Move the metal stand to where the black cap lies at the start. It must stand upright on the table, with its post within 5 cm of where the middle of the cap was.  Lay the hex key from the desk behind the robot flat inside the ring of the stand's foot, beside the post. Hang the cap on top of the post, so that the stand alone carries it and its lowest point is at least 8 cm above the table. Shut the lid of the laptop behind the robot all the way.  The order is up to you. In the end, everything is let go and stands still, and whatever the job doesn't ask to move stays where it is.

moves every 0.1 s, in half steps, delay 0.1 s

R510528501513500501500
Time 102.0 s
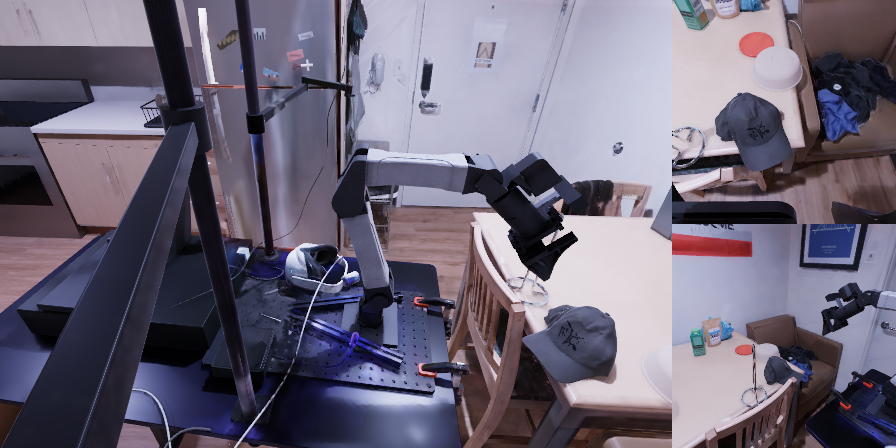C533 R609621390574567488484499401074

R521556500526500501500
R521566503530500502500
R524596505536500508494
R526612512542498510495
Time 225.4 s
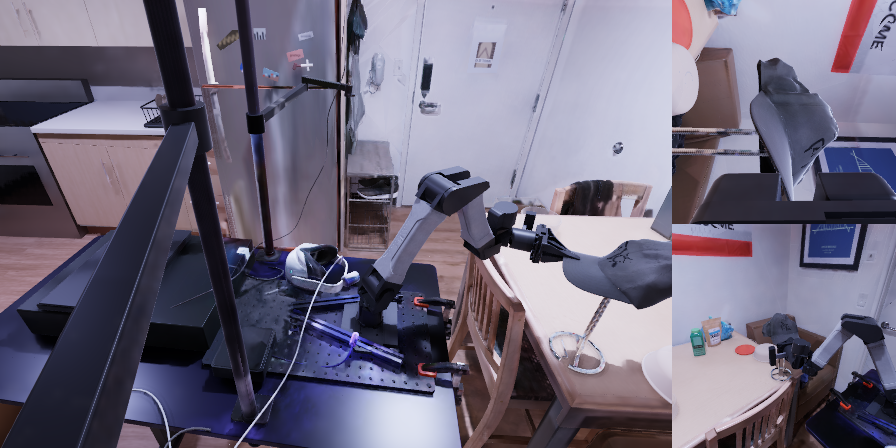C533 R648634413586492450497401510003

R486524498501502490498
R487524499501502490498
R487528499501502493498
R490524499
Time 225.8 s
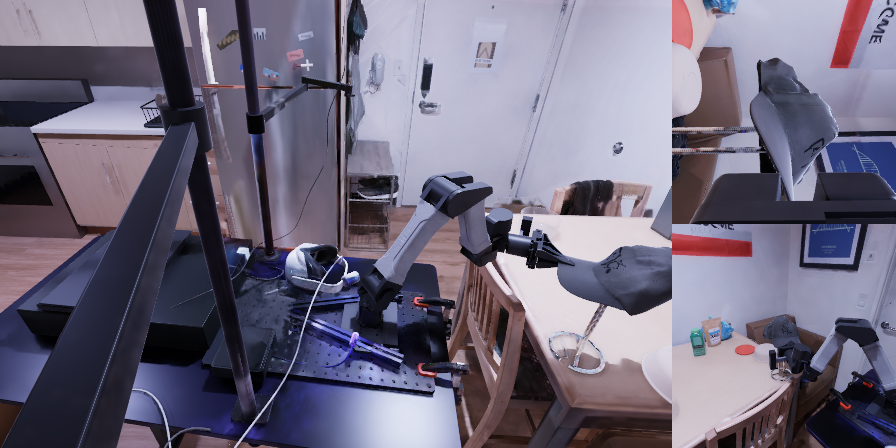C533 R646639413586490449494401508003

R490520499
R491516498
R491520498
R490524499
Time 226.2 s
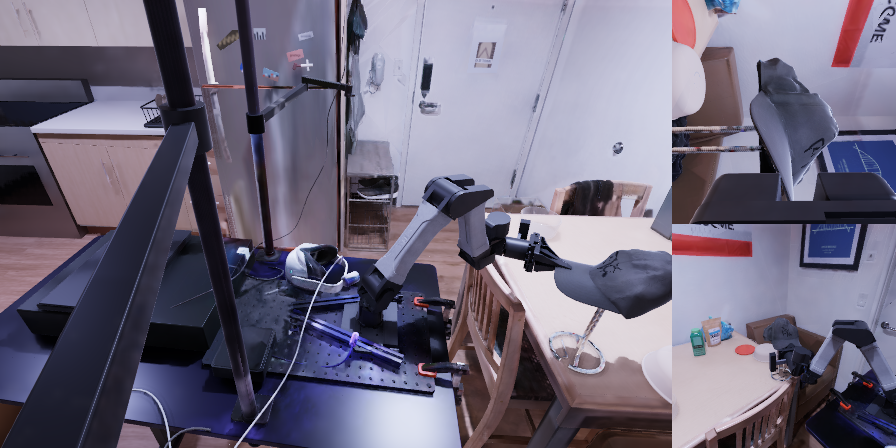C533 R646641413585490449493401508003

R490526499
R490522499
R491516498
R491510498
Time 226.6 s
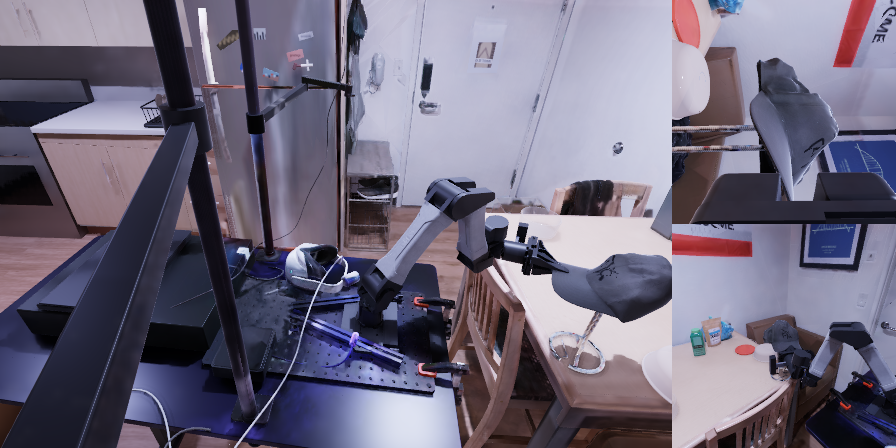C533 R645644413585491449494401508003

R493506496
R494506498
R494508498
R494508498
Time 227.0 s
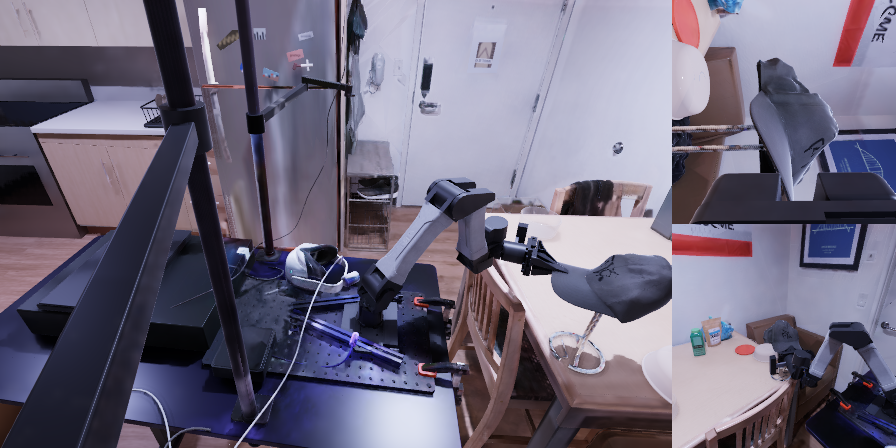C533 R645644413585490449493401508003

R494506498
R496502499
hold
hold
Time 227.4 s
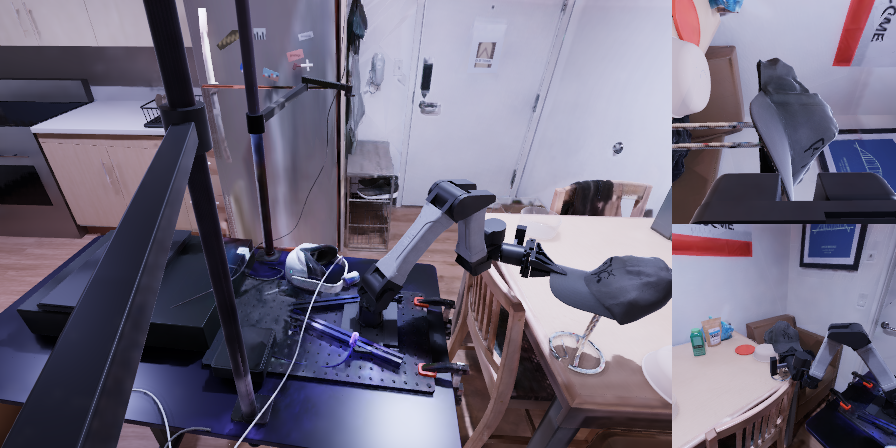C533 R645645413585489449493401509003

hold
hold
hold
hold
R500502500499500502540
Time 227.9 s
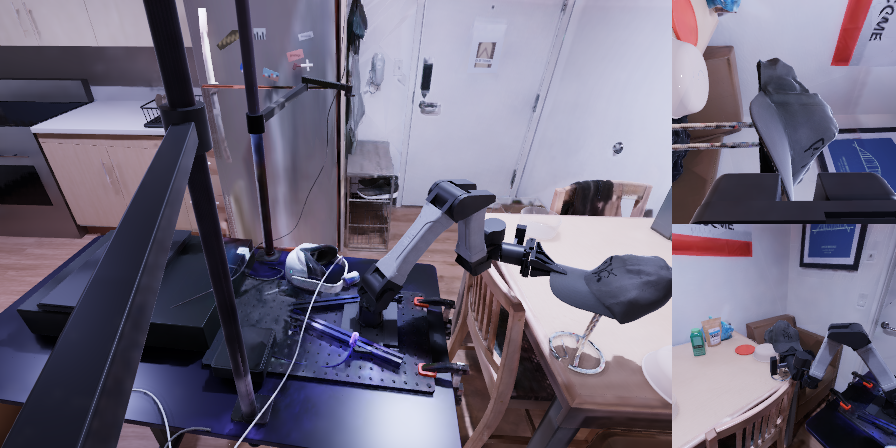C533 R644645413585489449492401509003

R500502500499500502540
R500502500499500502540
R502504501499500502519
R502504501
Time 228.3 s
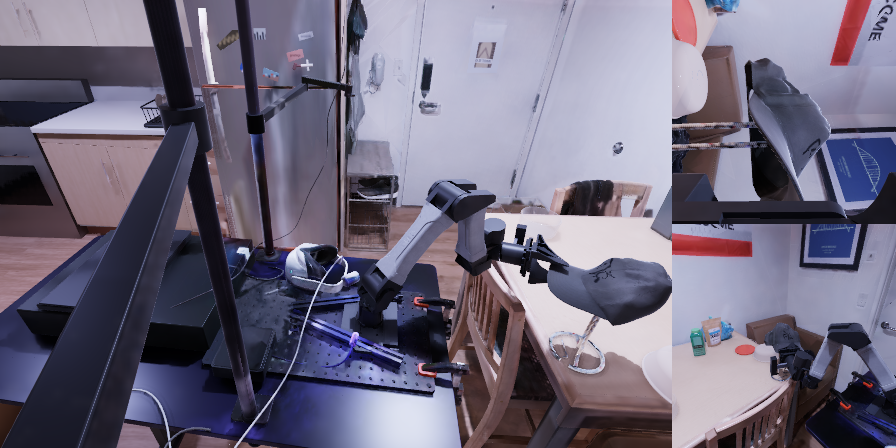C533 R644645413585488449492401509050

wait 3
R477504514506492511500
R454502529514486520500
R433496540523478528500
R432472544533476523500
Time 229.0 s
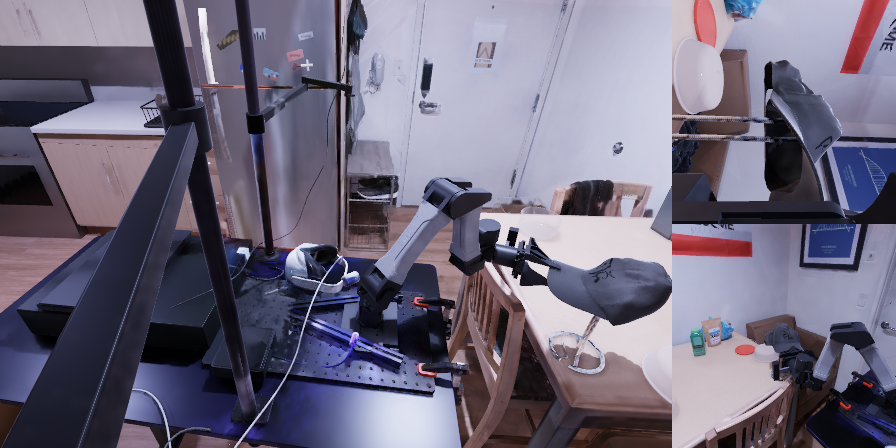C533 R638648417589499454503400508050

R455472527529484515500
R460486515527482515514
R463504512523480520514
R457506513518478521507
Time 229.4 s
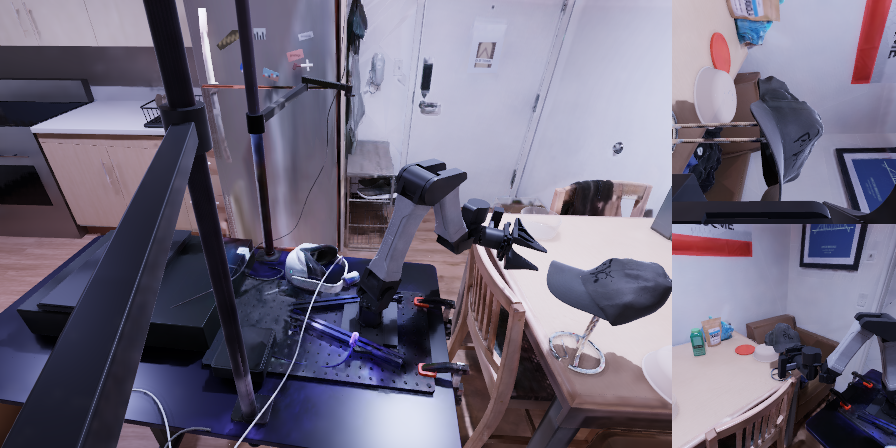C533 R631641421592507461505400494062

R471498512518482513500
R477494514518482510511
R478500510515484510511
R475498510514484512506
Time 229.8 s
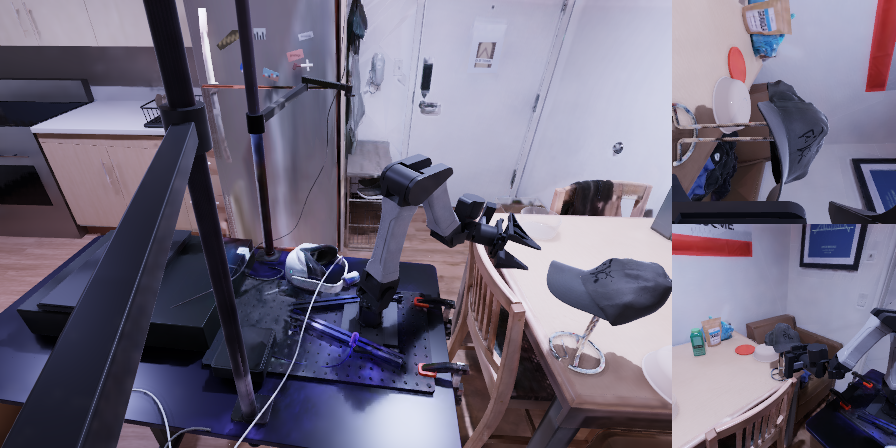C533 R627640422594515470511401487075

R477492511513484509500
R479492511512486508500
R479496508512486508500
R478498507512486508500
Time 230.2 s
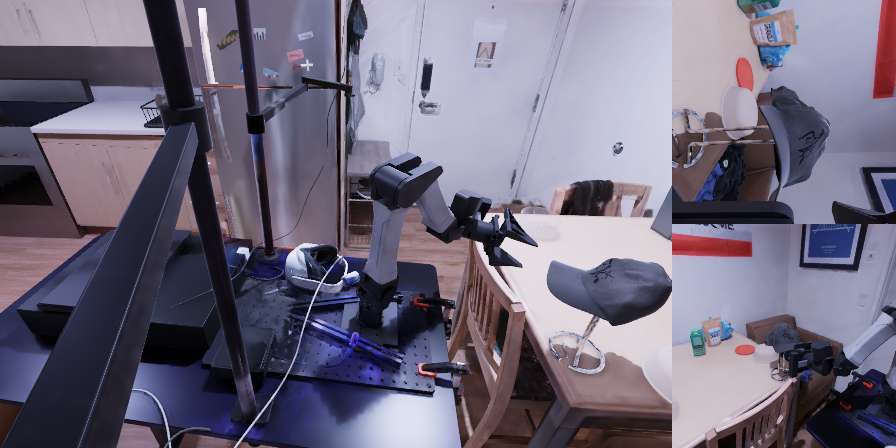C533 R624638424595518475514402483075

R479500506511488509500
R485498505508492507500
R490500505506494505500
R492504503505494504500
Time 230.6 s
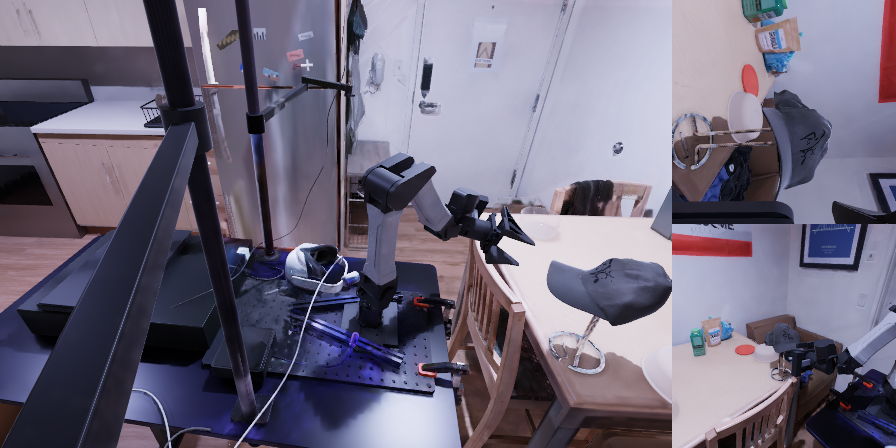C533 R622638424596520479516403481075

R493500502505494504500
R493500502506496502500
R494498500
R496500499
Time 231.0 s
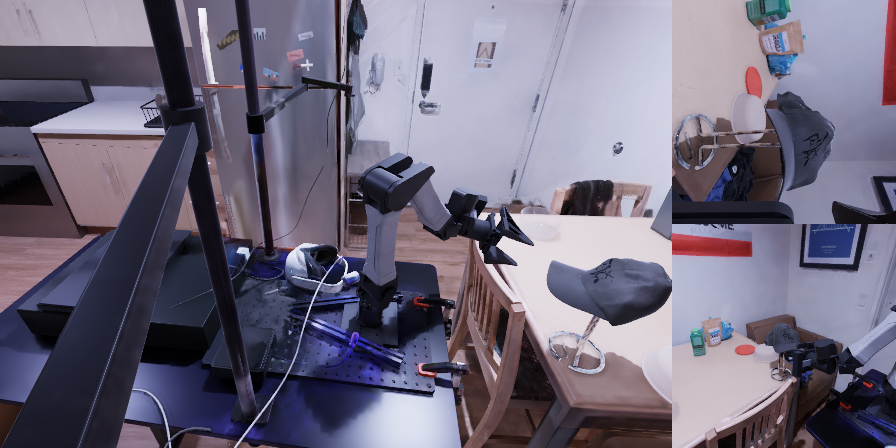C533 R622638424596521480517404480075

hold
hold
hold
hold
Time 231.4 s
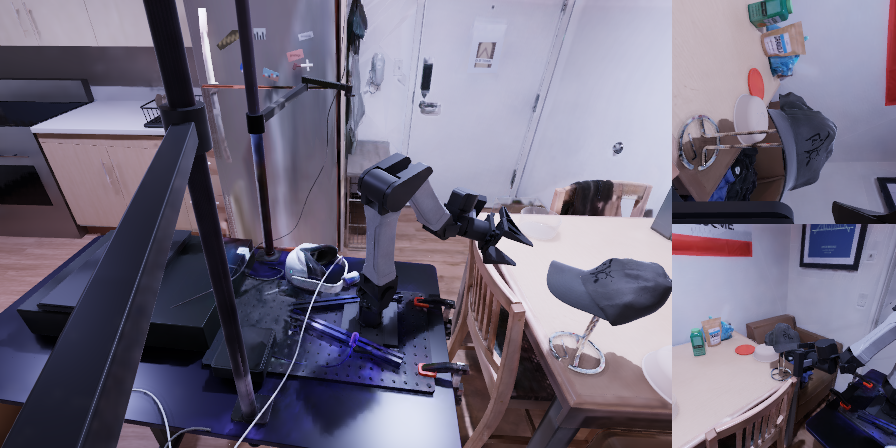C533 R621639424596522481518404479075

hold
hold
hold
hold
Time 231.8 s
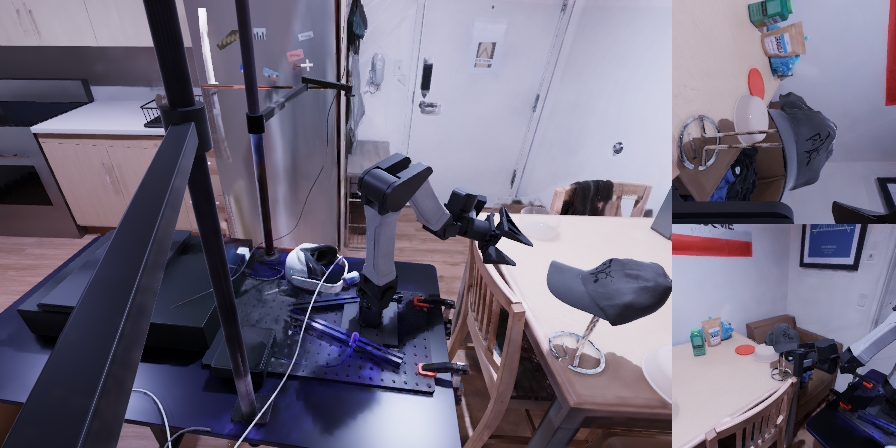C533 R621639424596522481518404479075

hold
hold
hold
hold
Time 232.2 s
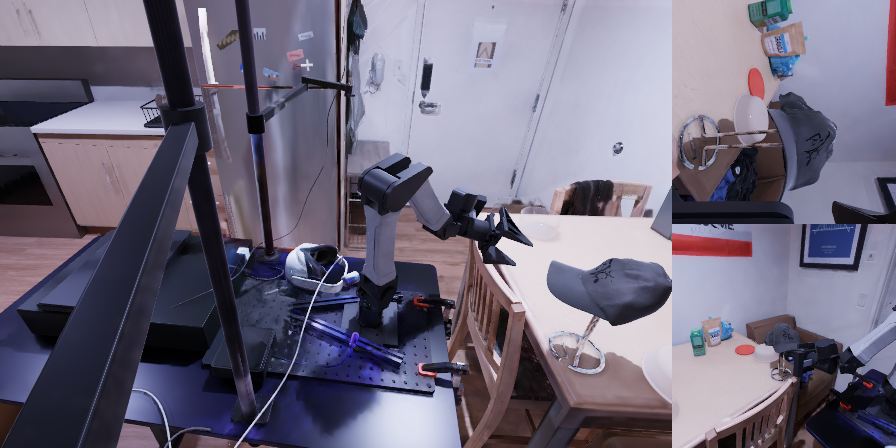C533 R621639424596522481518404479075

hold
hold
hold
hold
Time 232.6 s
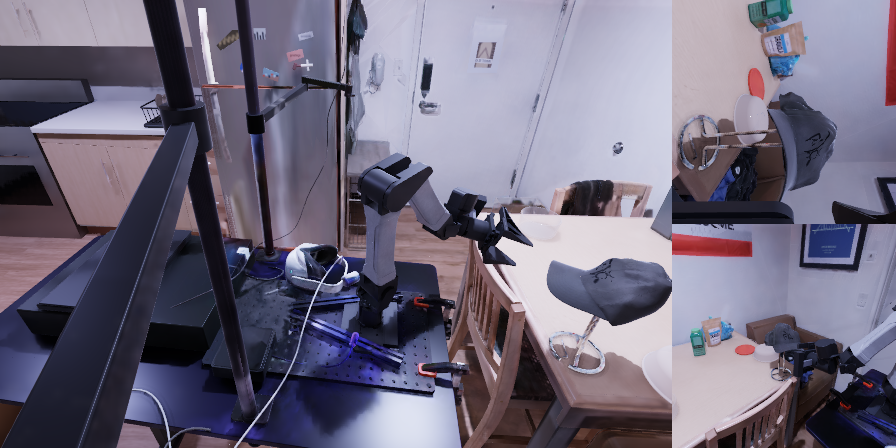C533 R621639424596522481518404479075

done
